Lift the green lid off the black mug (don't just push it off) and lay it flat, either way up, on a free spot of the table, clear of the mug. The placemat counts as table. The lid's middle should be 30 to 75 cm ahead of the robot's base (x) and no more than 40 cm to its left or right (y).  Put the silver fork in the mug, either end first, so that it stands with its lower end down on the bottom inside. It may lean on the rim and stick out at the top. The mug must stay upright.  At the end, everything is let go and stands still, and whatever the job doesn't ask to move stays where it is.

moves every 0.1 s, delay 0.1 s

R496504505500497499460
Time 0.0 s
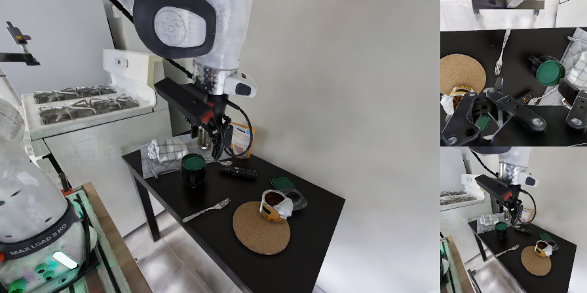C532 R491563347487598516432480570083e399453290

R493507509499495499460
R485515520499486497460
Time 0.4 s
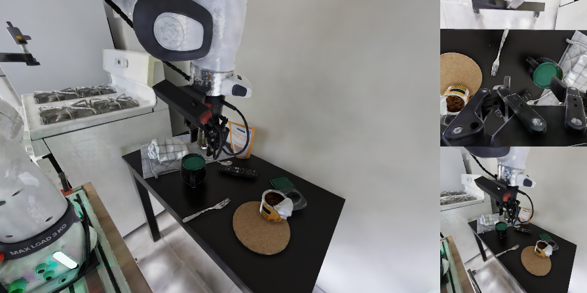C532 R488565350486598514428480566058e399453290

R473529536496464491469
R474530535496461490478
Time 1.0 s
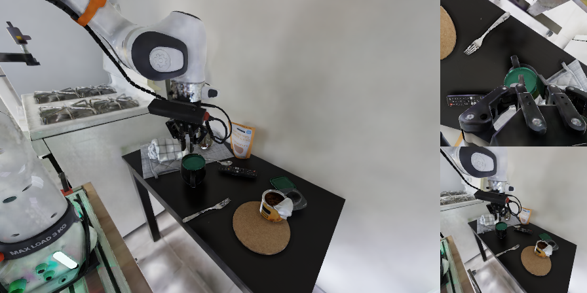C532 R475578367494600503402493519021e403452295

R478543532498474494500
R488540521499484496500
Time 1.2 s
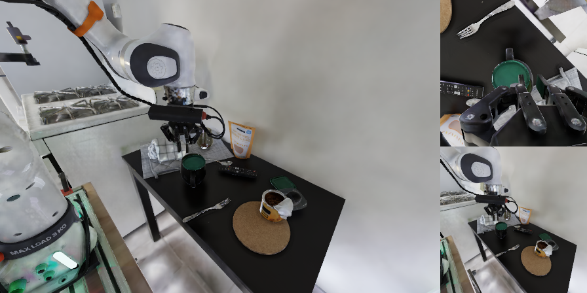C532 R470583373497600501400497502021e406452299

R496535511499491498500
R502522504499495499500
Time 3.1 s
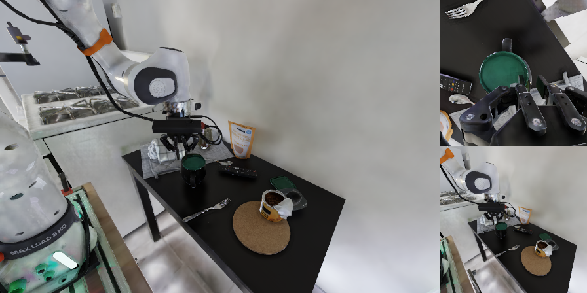C532 R468593377500600501400500492021e411452308

R502516500
R500515500
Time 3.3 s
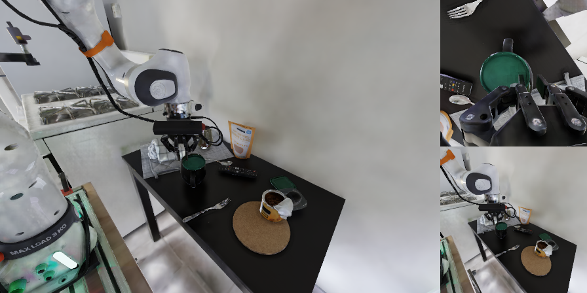C532 R469594377500600501400500492021e412452309

R499513500
R499511500
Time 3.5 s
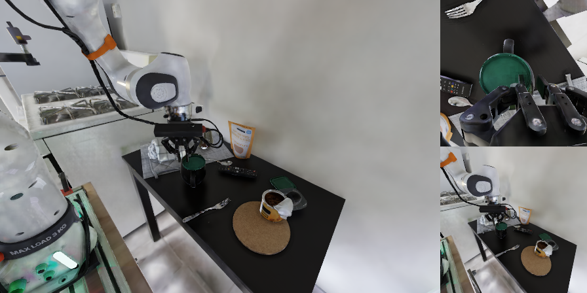C532 R469596377500600500400500492021e413452311

R499510500
R499510501
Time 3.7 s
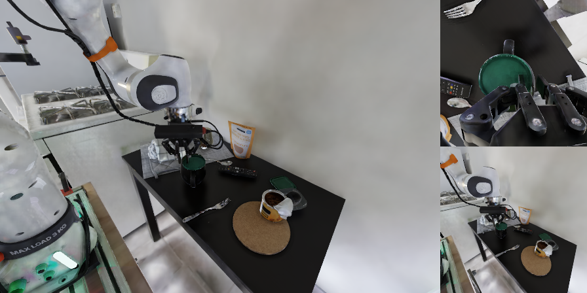C532 R469597377500600500400500491021e414452312

R498508501500500500478
R498507501500500500478
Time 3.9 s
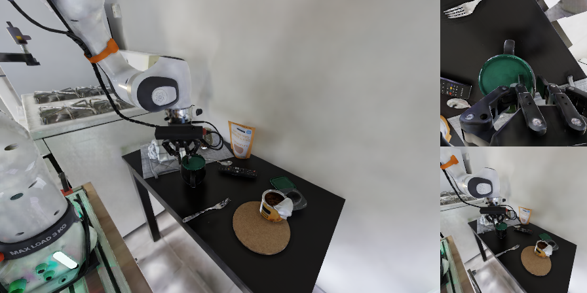C532 R470598377500600500400500491020e414452312

R497505500500500501481
R496505499499500501490
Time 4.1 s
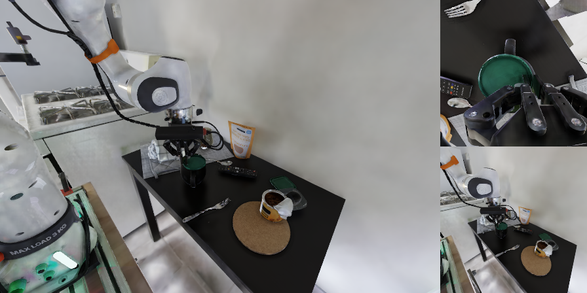C532 R470598377501600501400501491006e414452313

R496506499
R496506499
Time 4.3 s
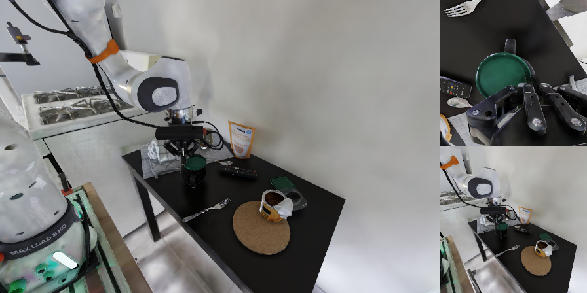C532 R470598377501600501400501491003e414452313

R496505499
R496505499
R496505499
R496505499
R496505499
R496505499
R496499499
R496492499
R504480500499503501497
R513468501499506501497
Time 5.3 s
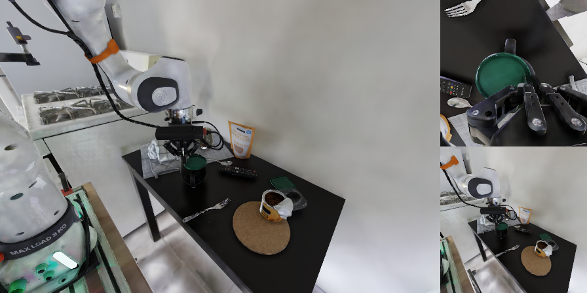C532 R470598377501600500400501491002e414452313

R530468503500519501497
R544473503500531500497
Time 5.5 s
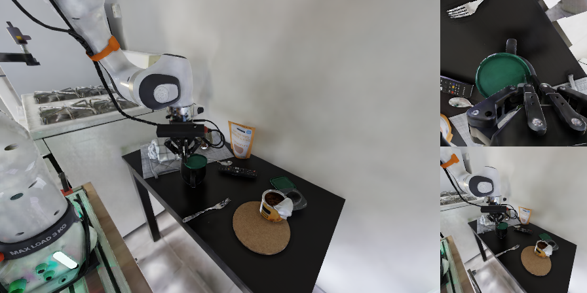C532 R471596377500600500400500493002e414452312

R549482502500539500497
R548491503500543501497
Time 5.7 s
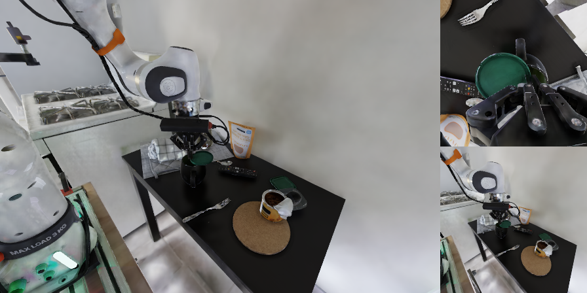C532 R478592378501600501400501507002e414452311

R546497505499545502497
R545500506499546502497
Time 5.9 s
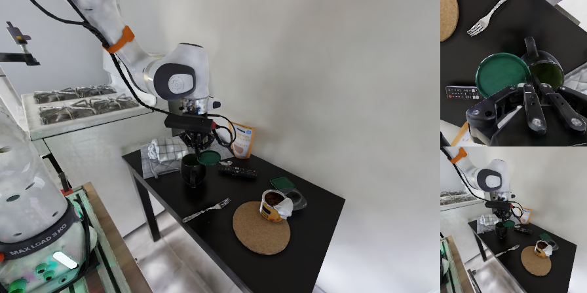C532 R485590377501600501404501527002e416453313

R546503507499546502497
R547505508499546502497
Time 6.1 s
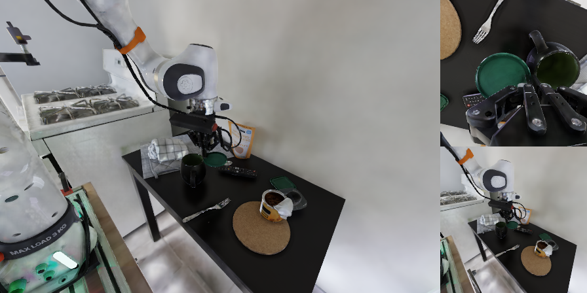C532 R490591378501600501409501542002e419453315

R551518508499543502497
R555529509499539502497
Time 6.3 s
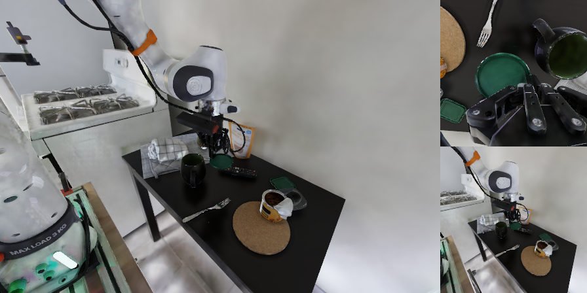C532 R498592378502600501424500565002e423455320

R548549508499527502497
R541565508499517501497
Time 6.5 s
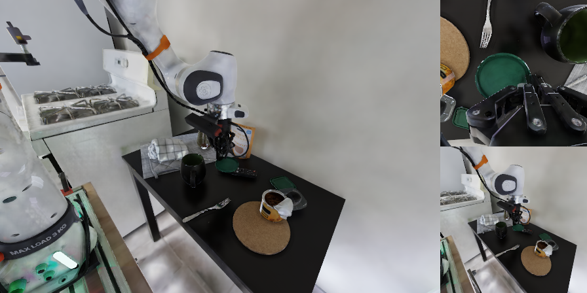C532 R505596379501600501436500577002e428458325

R527571508499509501497
R516570508499505501497
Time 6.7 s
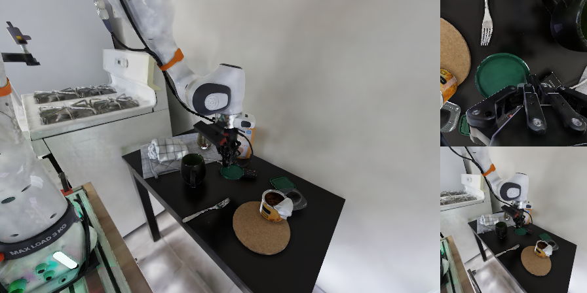C532 R509602379501600500442500581002e433461331

R510554510
R507538510
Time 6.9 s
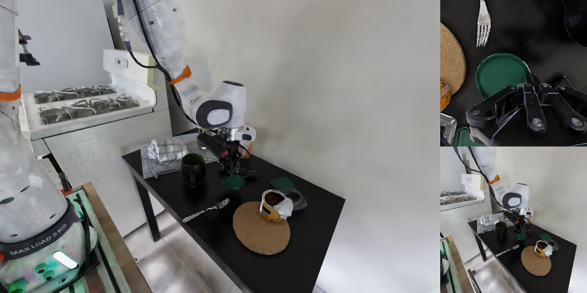C532 R512613378500600499444501583002e439466337

R507521510
R506510509503501500497
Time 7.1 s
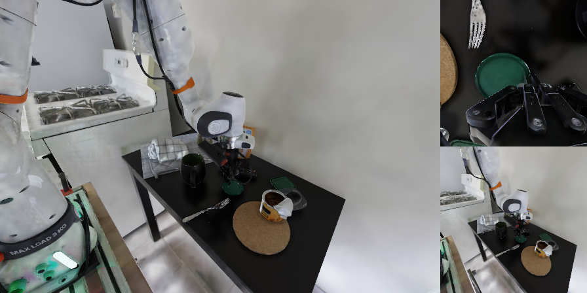C532 R512623379500600497445502583002e444472342

R505504508503501500497
R504502507503501500497
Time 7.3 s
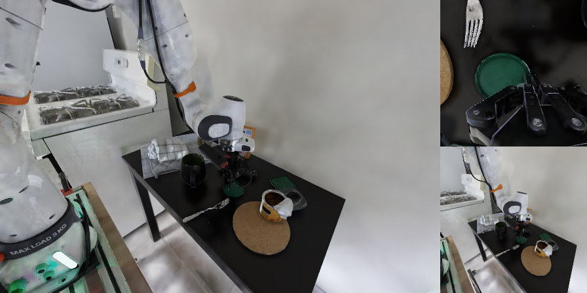C532 R512625379500600497445502583002e445473344

R504500507503501500497
R503500507
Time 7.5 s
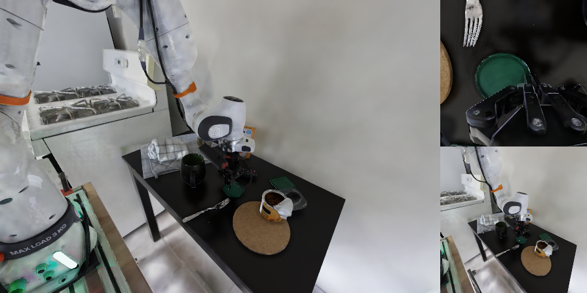C532 R513625379500600498445502583002e445473344

R503500506
R502500506
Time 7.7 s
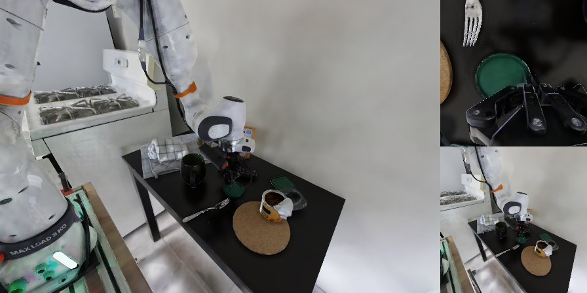C532 R513625379500600498445502583002e445473344

R502500506
R502500506
R502500505
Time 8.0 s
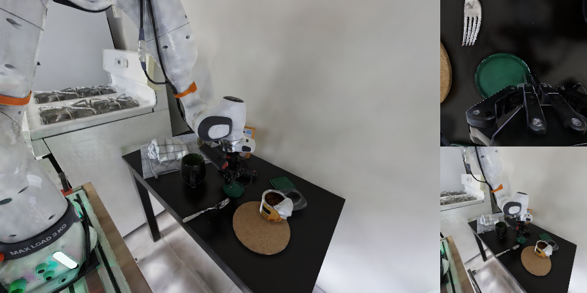C532 R513625379500600498445502583002e446473343

R501500504
R501500503
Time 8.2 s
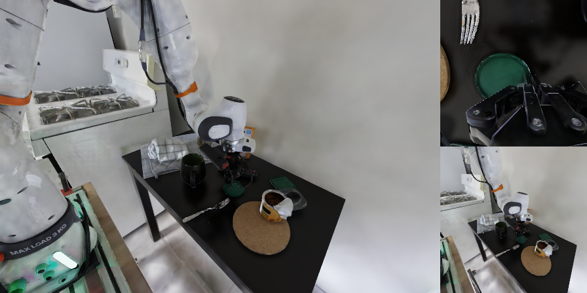C532 R513625380500600500445500584002e446474343

hold
hold
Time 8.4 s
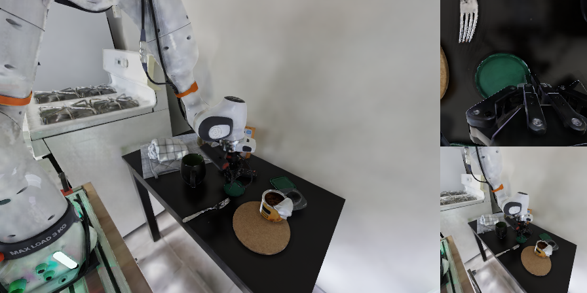C532 R513625381500600500446500584002e446474343

hold
hold
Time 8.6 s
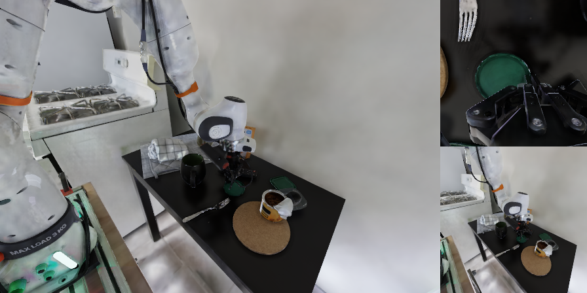C532 R514625381500600500445500584002e446474343

hold
R499499499500500500519
R499499499500500500519
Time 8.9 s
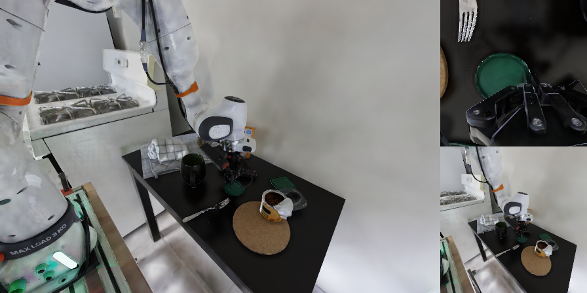C532 R514625381500600500445500584003e446474343

R499498499500500500518
R499497498499500500510
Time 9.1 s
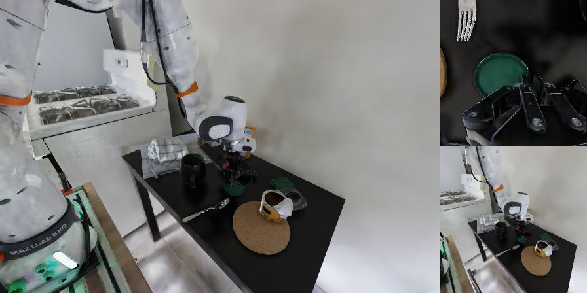C532 R514625381500600500445500584012e446474343

R500490498
R500483498
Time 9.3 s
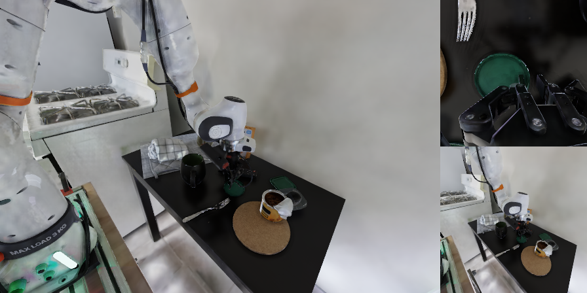C532 R513626381500600500445500584022e446474343

R498465495499501501500
R495449492
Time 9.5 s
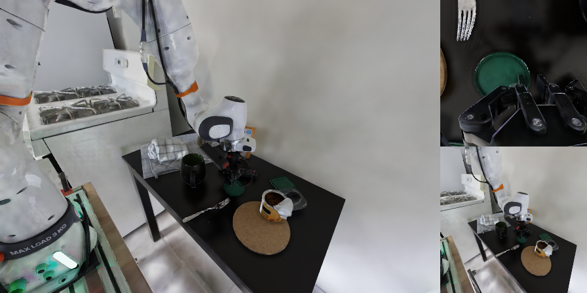C532 R514625381500600500445500584022e446474343

R480445474499502502510
R466449457498503502510
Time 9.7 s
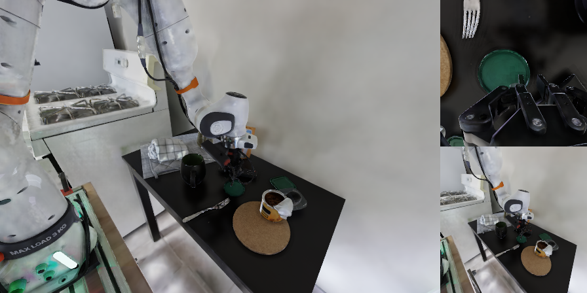C532 R515620381500600501446499584023e444471341

R450463439498504502508
R440476429497505502500
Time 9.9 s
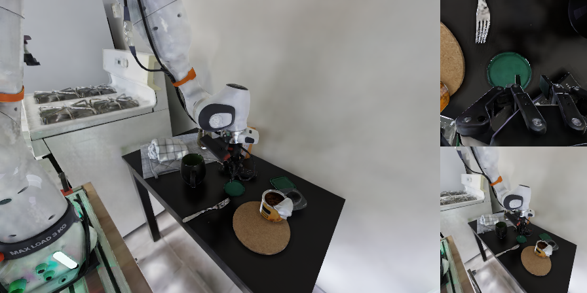C532 R514615378500600501446499584032e442468338

R435484427498505502500
R435487429499505501500
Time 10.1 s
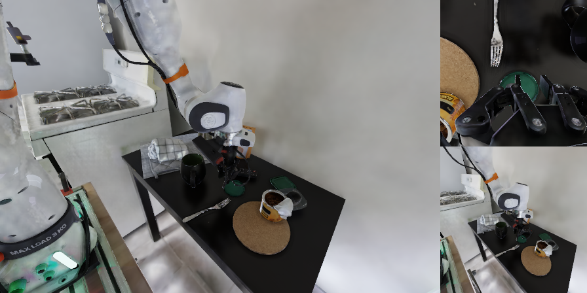C532 R506612366497600499448500585032e436462331

R436488431500505500500
R438489433500505500500
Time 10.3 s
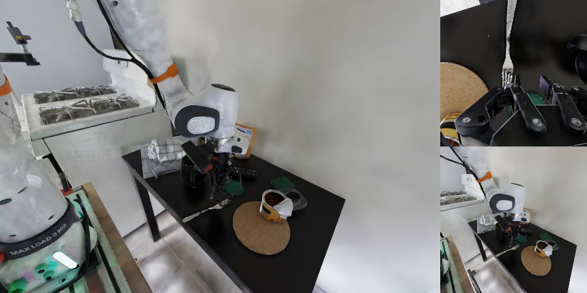C532 R500612358496600497448500586032e433460327

R447502445501504500500
R456515457502504499500
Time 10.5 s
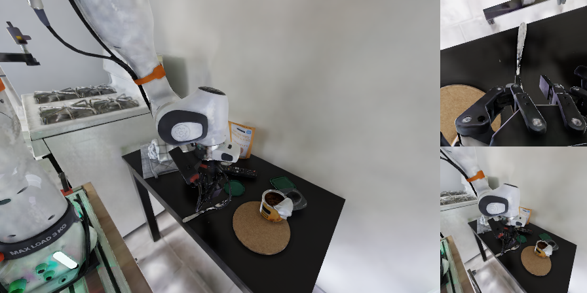C532 R491612345495600496450501587032e429456320

R470521475502502499500
R481523487
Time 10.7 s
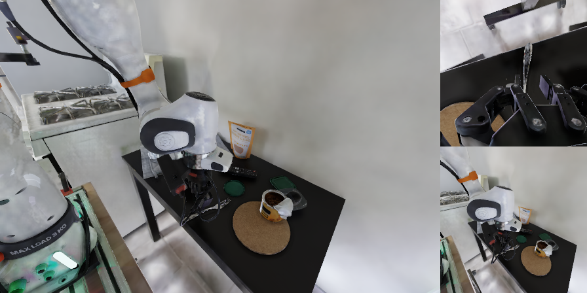C532 R485614339496600497452500588032e427455317

R491516494
R496510498
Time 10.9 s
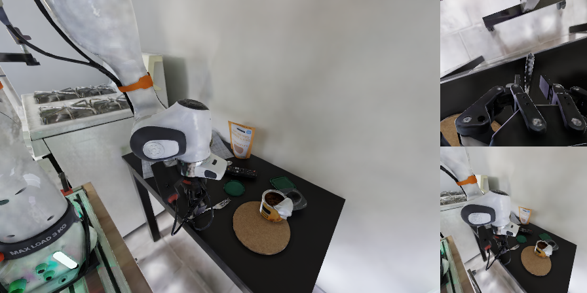C532 R483617337496600498452500588032e428456318

R497504499
hold
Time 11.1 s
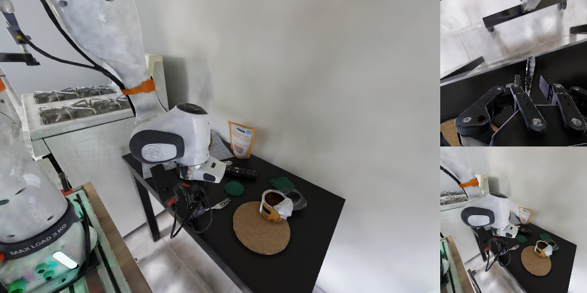C532 R482619337496600498452500588032e430457320

hold
R500498500
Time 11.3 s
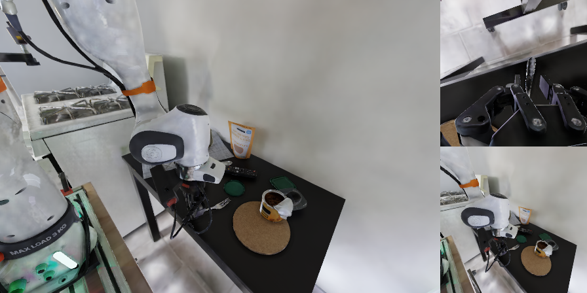C532 R482620337496600497452500588032e430457320

R499498500
R499498500
R499498500
R499498500
R499498500
R499498500
R499498500
R498499500
R498499499
R498500499
